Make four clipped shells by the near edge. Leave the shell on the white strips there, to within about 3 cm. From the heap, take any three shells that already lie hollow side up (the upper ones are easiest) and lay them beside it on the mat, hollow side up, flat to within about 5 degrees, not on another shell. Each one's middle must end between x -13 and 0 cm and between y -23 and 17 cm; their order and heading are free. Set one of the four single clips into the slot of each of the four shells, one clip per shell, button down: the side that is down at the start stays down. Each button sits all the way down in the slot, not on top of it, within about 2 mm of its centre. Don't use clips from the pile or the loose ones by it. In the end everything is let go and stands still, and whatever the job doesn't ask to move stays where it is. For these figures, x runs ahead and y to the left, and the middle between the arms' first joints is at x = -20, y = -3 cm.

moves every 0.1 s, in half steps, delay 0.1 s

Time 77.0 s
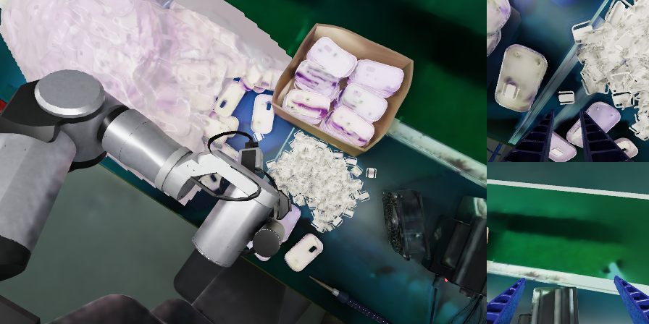C579 R591628218530557576593498464104e546602108 L474682226500600500600500510032e419601261

L498504504
L499508503
L499510503
L499510503
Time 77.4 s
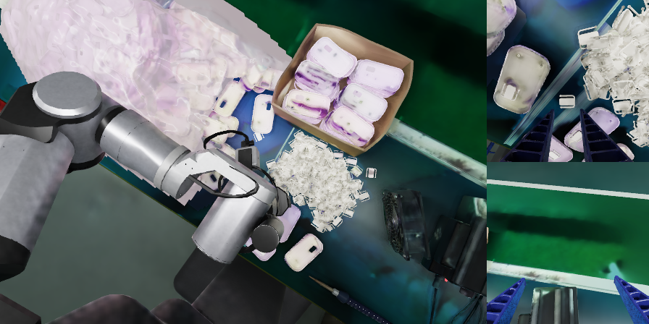C579 R591628218530557576593498464104e546602108 L474683226500600500599500514032e418601261

L500508500
L500504500
hold
hold
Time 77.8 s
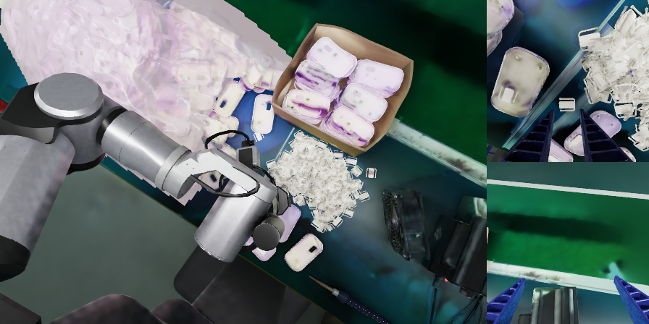C579 R591628218530557576593498464104e546602108 L474684226500600500599500514032e417602260

hold
L500506500
L500510500
L499510498
L500506500
L500506500
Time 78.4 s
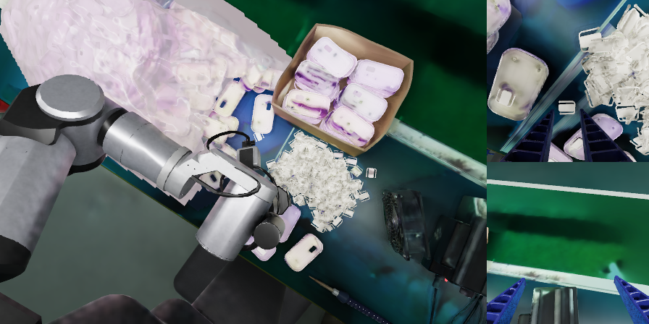C579 R591628218530557576593498464104e546602108 L474686226500600500599500514032e417602260

L500508500
L500506500500500500480
L500502500500500500480
L500500500500500500490
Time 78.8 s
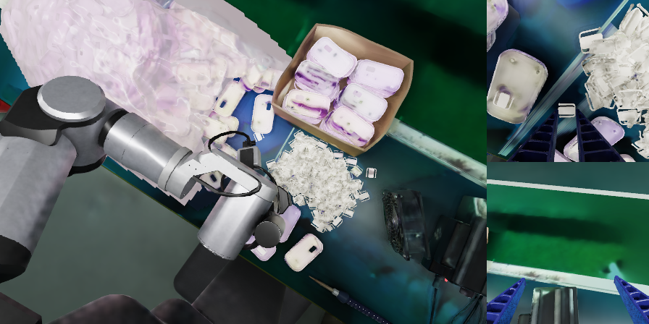C579 R591628218530557576593498464104e546602108 L474687226500600500599500514019e417602259

L500500500500500500494
L500500500500500500494
L500500500500500500494
L500500500500500500504
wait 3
L500490500500486500500
L500480500500470500500
L521472482500468500500
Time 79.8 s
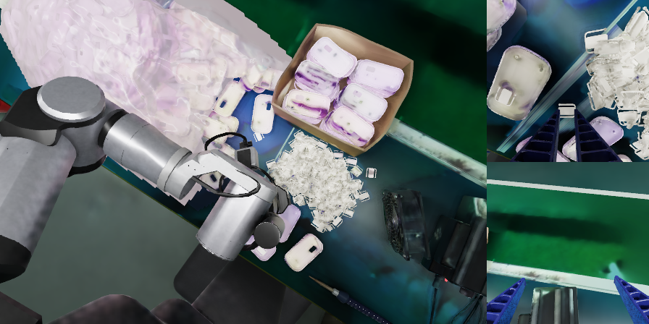C579 R591628218530557576593498464104e546602108 L474685226500600500597500525019e418603259

L538470464502468499500
L533478470501482497500
L534486471499486498500
L546490461500480500500
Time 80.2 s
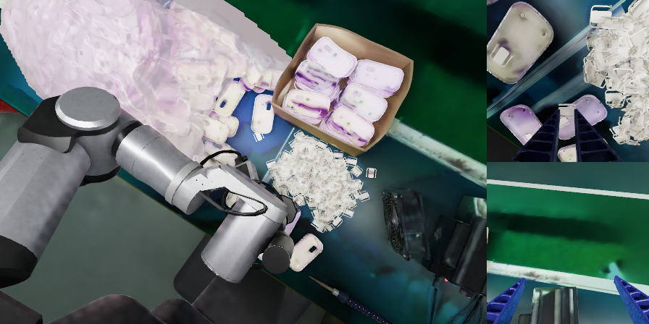C579 R591628218530557576593498464104e546602108 L480681219499600500591501542019e424607254

L554492454502478499500
L551496458502478499500
L549498457500480500500
L545500462500480500500e555496479
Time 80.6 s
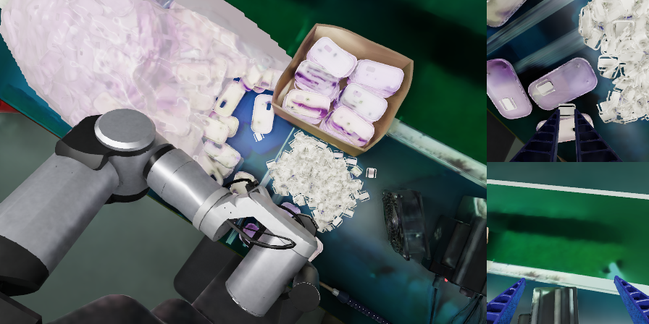C579 R591628218530557576593498464104e546602108 L489680210500600500584500554019e433610248

L530500476500486500500e543486496
L523502483503490501500
L523504480503486501500
L521504482500486500500
